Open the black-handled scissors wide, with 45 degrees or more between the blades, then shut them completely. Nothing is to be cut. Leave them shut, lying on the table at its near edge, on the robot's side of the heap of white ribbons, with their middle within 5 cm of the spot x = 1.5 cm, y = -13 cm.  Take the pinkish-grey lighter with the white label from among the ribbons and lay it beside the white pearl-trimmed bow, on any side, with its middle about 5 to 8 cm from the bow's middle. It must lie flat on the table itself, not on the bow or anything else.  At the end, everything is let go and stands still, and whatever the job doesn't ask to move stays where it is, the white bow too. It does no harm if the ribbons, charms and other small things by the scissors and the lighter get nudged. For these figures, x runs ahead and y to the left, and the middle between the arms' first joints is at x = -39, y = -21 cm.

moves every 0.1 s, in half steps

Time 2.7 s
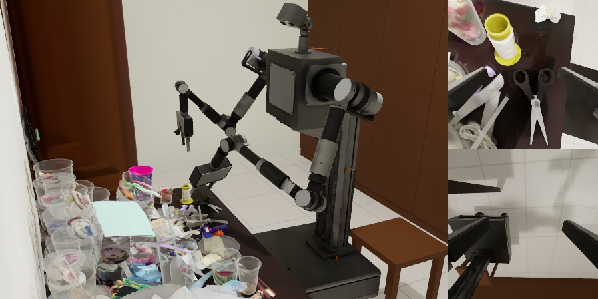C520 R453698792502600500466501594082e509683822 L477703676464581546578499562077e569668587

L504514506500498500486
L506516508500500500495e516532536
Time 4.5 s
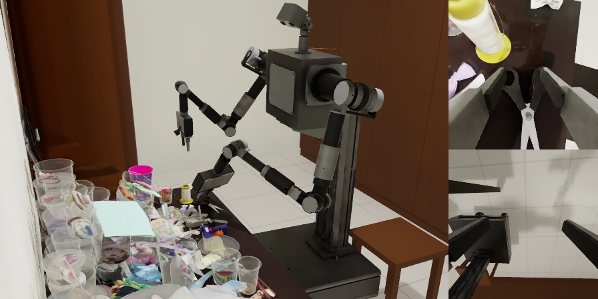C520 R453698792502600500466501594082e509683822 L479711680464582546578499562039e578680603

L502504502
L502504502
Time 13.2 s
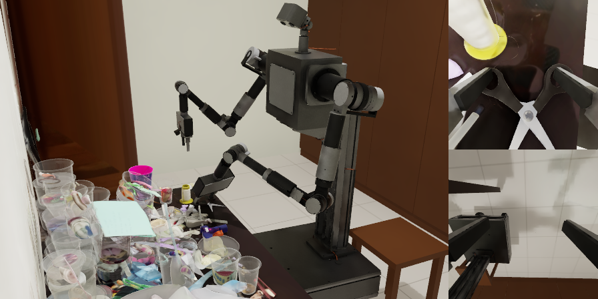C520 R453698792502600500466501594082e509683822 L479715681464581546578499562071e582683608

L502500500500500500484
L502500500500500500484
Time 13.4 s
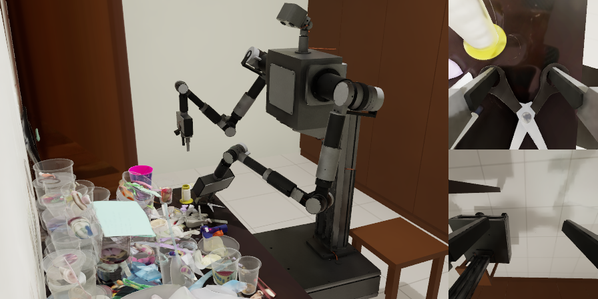C520 R453698792502600500466501594082e509683822 L479715681464581546578499562059e582683608

L502500502500500500478
L502500502500500500482
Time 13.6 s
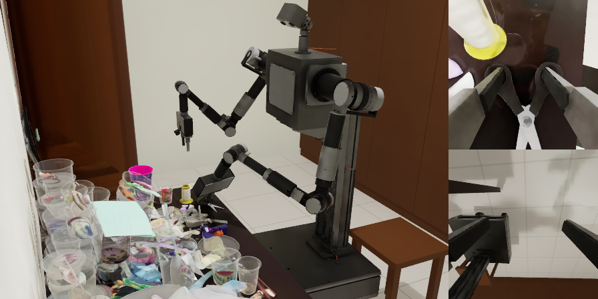C520 R453698792502600500466501594082e509683822 L479716681464581546578499562042e582683608

L500500500500500498479
L500498500500500500482
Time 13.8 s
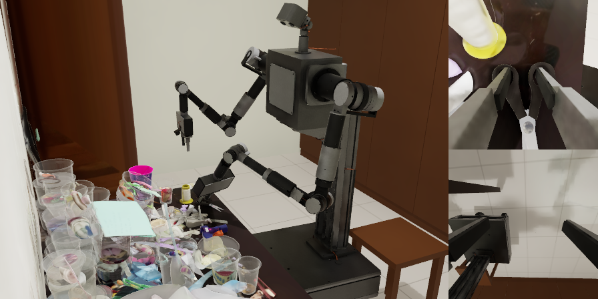C520 R453698792502600500466501594082e509683822 L479716681464581546578499562027e582683608

L500498500500500500480
L502500500500500498483
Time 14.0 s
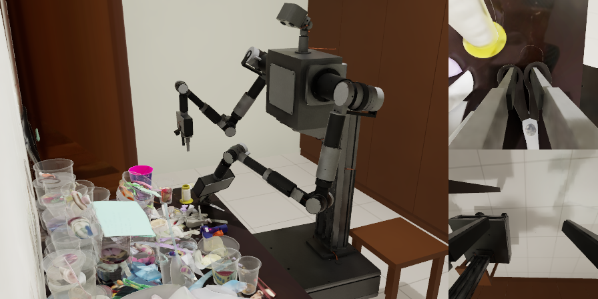C520 R453698792502600500466501594082e509683822 L480716681464581546578499562015e582683608

L500498500500500500504
hold
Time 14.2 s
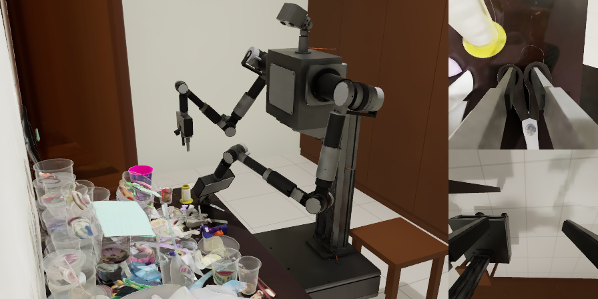C520 R453698792502600500466501594082e509683822 L480716681464582546578499562018e582683608

hold
hold
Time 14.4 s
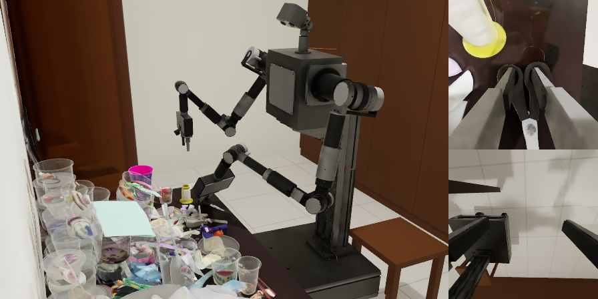C520 R453698792502600500466501594082e509683822 L480716681464582546578499562019e582683608

hold
hold
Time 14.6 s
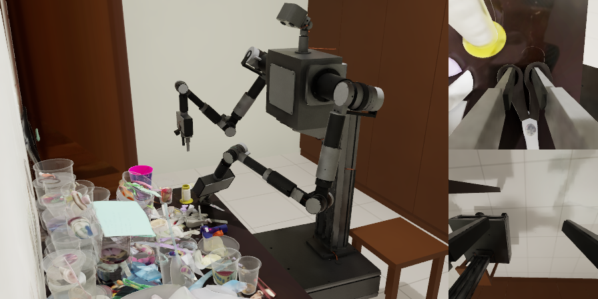C520 R453698792502600500466501594082e509683822 L480716681464582546578499562019e582683608

L502492498
L504486496
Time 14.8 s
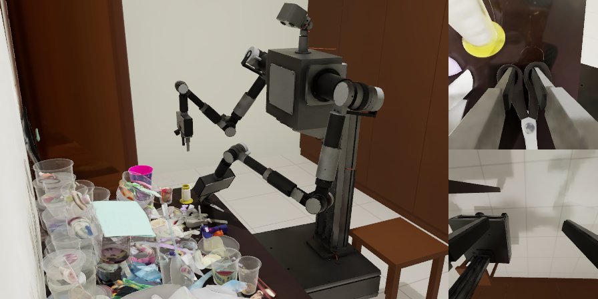C520 R453698792502600500466501594082e509683822 L480715681465582546578499562019e582683608

L502482496
L502480494
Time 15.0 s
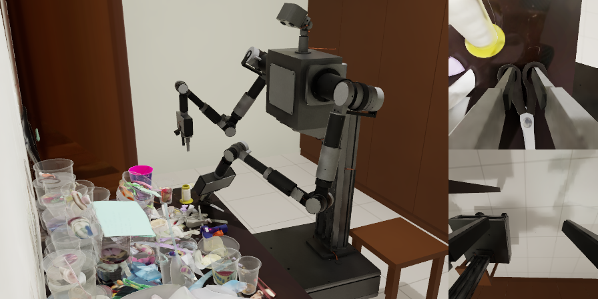C520 R453698792502600500466501594082e509683822 L481714681465582546578499562019e582683607

L502480490500500500516
L500480486500500500516
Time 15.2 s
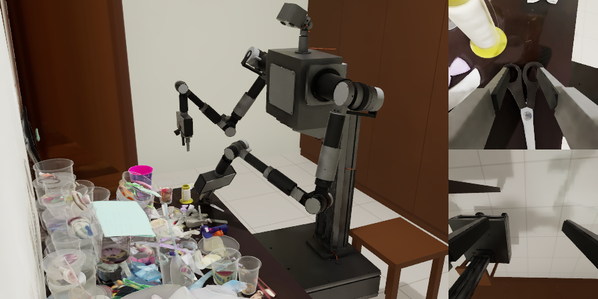C520 R453698792502600500466501594082e509683822 L481711679465582546579499562033e581682606

L500480484500500500519
L500480484500498500516
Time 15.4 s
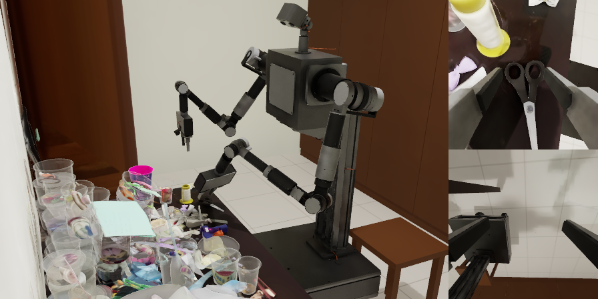C520 R453698792502600500466501594082e509683822 L481709678465582546578498562049e581682605

L500480484500498502519
L500480486500500502516
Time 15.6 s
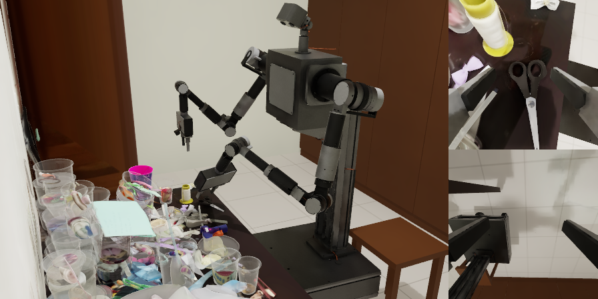C520 R453698792502600500466501594082e509683822 L481707676465582546578499563065e581682604

L500482486500500500519
L498480486500500500515
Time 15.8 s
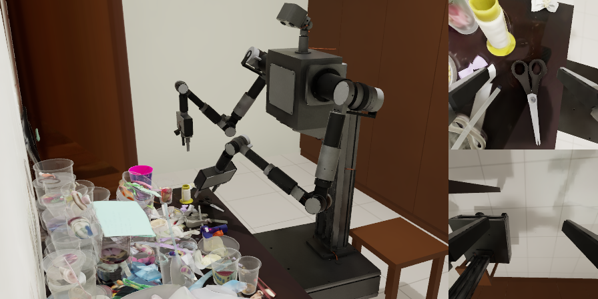C520 R453698792502600500466501594082e509683822 L481705675465582546578499562081e580681603

L500488492
L500498496
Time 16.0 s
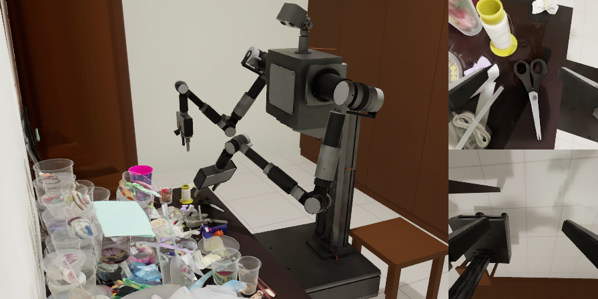C520 R453698792502600500466501594082e509683822 L481704674464582546578499562082e580681603

hold
hold
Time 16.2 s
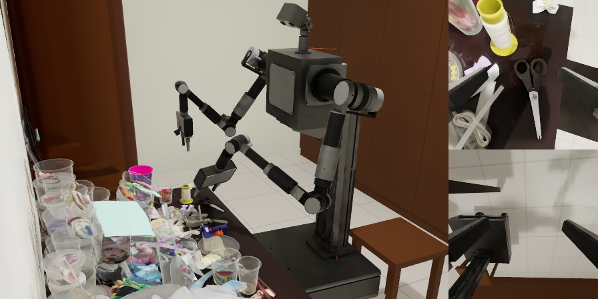C520 R453698792502600500466501594082e509683822 L481704674464582546578499562082e580681602

hold
hold
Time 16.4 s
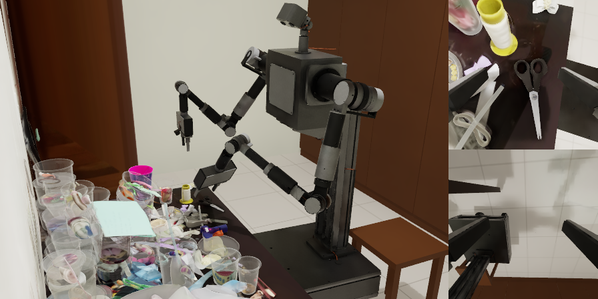C520 R453698792502600500466501594082e509683822 L481704674464582546578499562082e580681602

hold
hold
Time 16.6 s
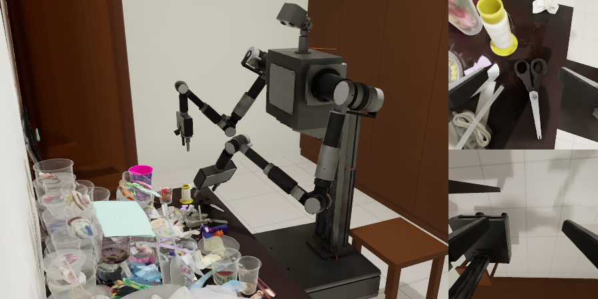C520 R453698792502600500466501594082e509683822 L481704674464582546578499562082e580681602

hold
hold
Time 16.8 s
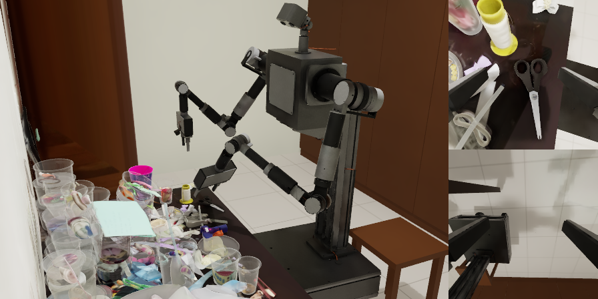C520 R453698792502600500466501594082e509683822 L481704674464582546578499562082e580681602

hold
hold
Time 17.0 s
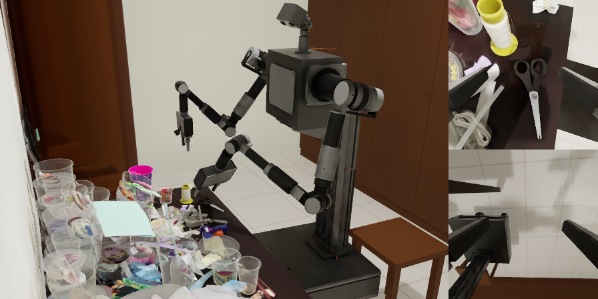C520 R453698792502600500466501594082e509683822 L481704674464582546578499562082e580681602

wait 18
L488500494498494498500e492500508
L460504478496478496500e480502528
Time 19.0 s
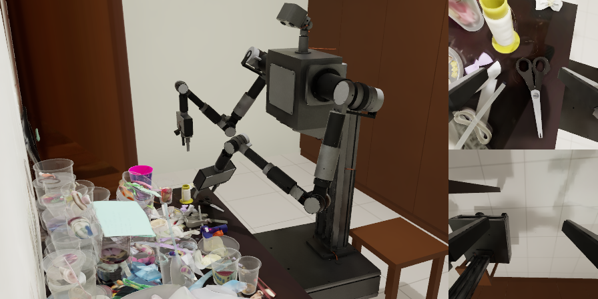C520 R453698792502600500466501594082e509683822 L479704672464583543575499566082e578681604

L430504463494456492500e467502552
L413502449494440488500e455500574
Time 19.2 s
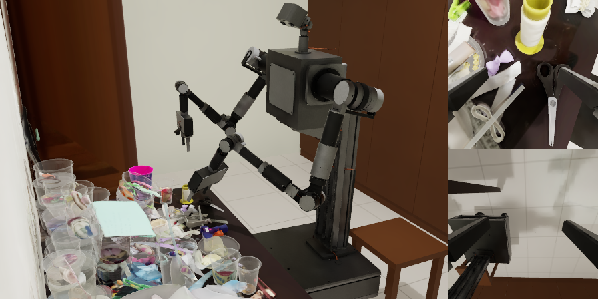C520 R453698792502600500466501594082e509683822 L471705666459585532560498580082e575681611

L409496445494432488500e449496589
L421492447496426488500e447488595
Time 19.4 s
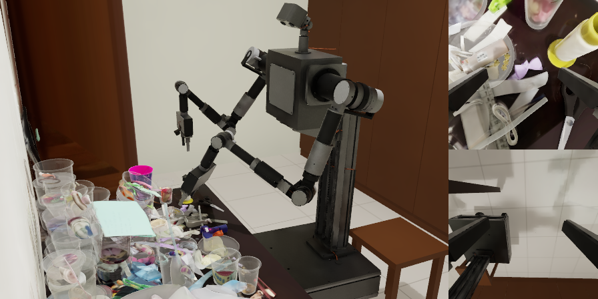C520 R453698792502600500466501594082e509683822 L463705661457588522542498591082e570680618

L438490457498430490500e451484593
L458490468498438490500e459480582
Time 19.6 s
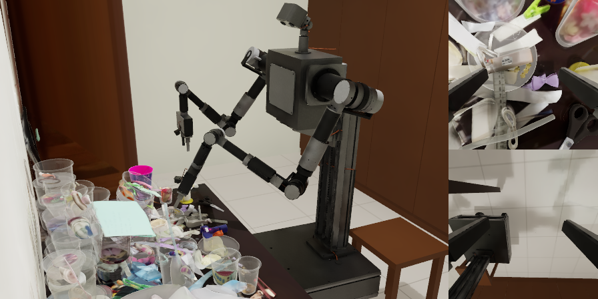C520 R453698792502600500466501594082e509683822 L456705655456590508515498599082e565679628

L474490480498452492500e467482566
L486490492500474496500e482488540
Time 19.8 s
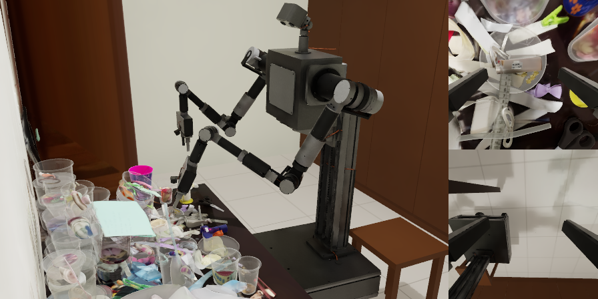C520 R453698792502600500466501594082e509683822 L453703652459591498494499600082e561676636

L496496500500490500500e494496514
hold
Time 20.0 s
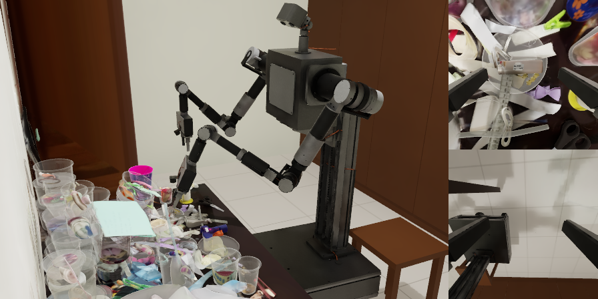C520 R453698792502600500466501594082e509683822 L453703652459591497491499600082e561676637

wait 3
L498504498
L496508498
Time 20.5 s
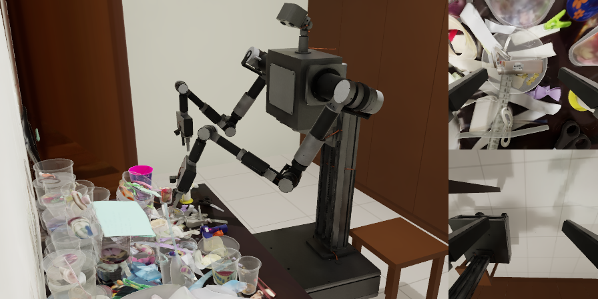C520 R453698792502600500466501594082e509683822 L453703652459591497491499600082e561676637

L498508498e492494458
L498508498500498500500e489492446
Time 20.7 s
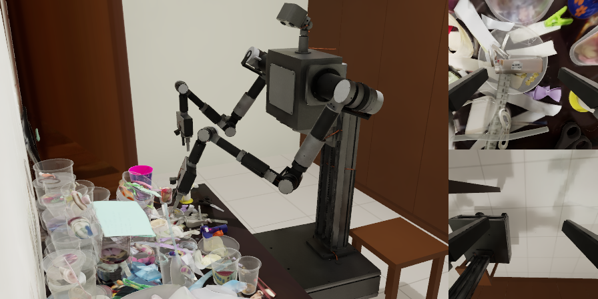C520 R453698792502600500466501594082e509683822 L453705652460591497490499599082e560676632

L496508492
L498506496
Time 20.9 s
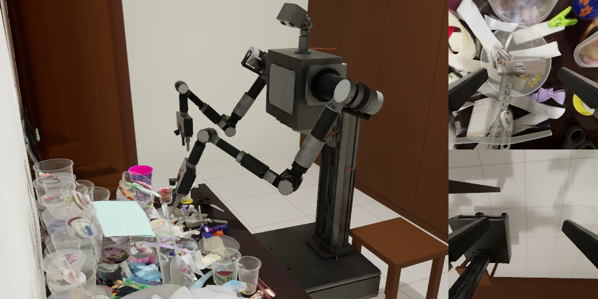C520 R453698792502600500466501594082e509683822 L453705651459591496489499599082e559675629

L500504500e494492470
L498504500e490490462
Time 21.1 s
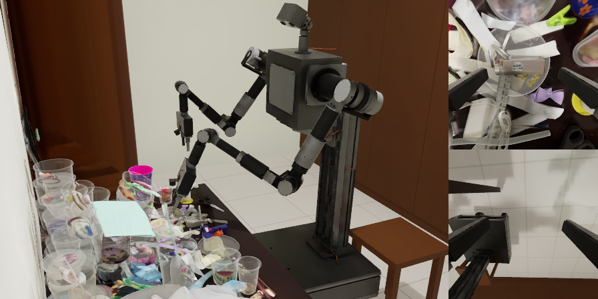C520 R453698792502600500466501594082e509683822 L453706652459591497489499599082e559675627

L498504494500498500500
L498504496
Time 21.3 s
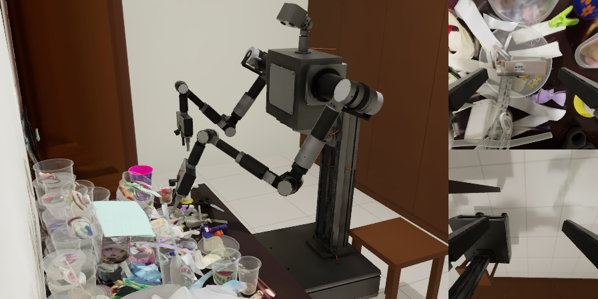C520 R453698792502600500466501594082e509683822 L452706651459591496489499599082e559674625

L498506500
L500504500e492492472
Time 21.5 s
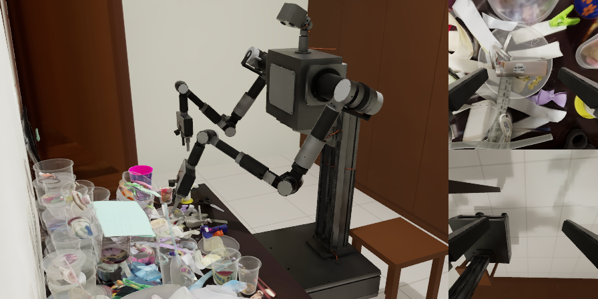C520 R453698792502600500466501594082e509683822 L452707651460591497488498599082e558674624

L500504498e492490466
L498504494
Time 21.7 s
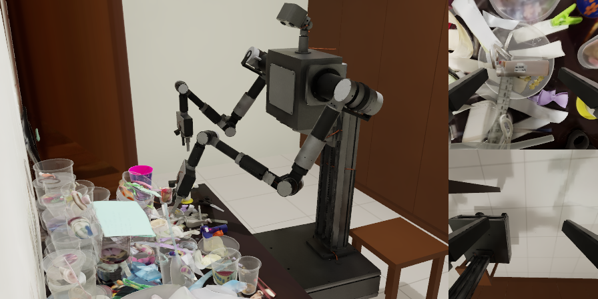C520 R453698792502600500466501594082e509683822 L452707651460591497488499599082e558673621

L498504498
L498504500
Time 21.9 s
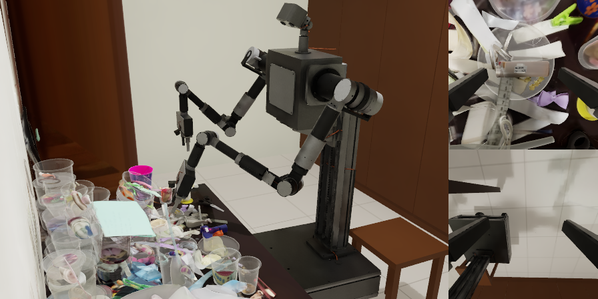C520 R453698792502600500466501594082e509683822 L452708651459591497488499599082e558673621

L498504498e494492482
L500504498500498500500e494492480
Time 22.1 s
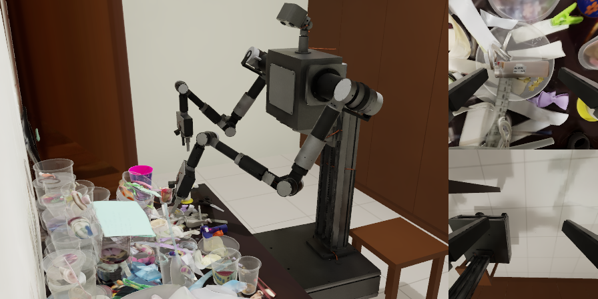C520 R453698792502600500466501594082e509683822 L452708651460591497488498599082e557673619

L500504496
hold
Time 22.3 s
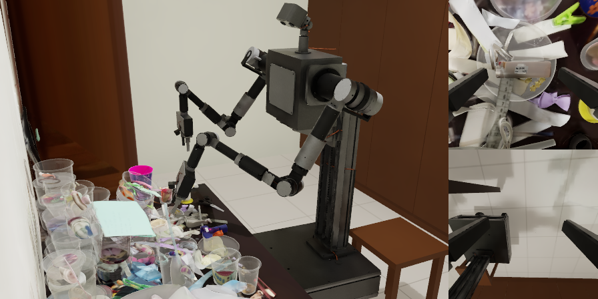C520 R453698792502600500466501594082e509683822 L452709651460591496488499599082e557672619

hold
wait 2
L496508500
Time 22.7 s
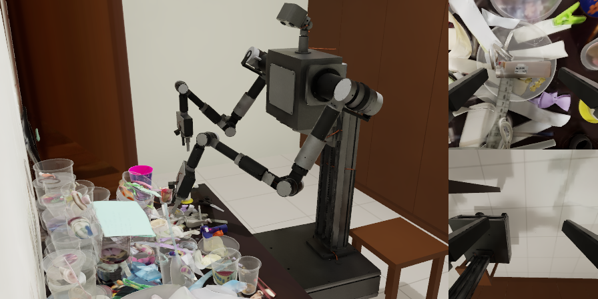C520 R453698792502600500466501594082e509683822 L451709651459591496488499599082e557672618

L494514500
L496516500
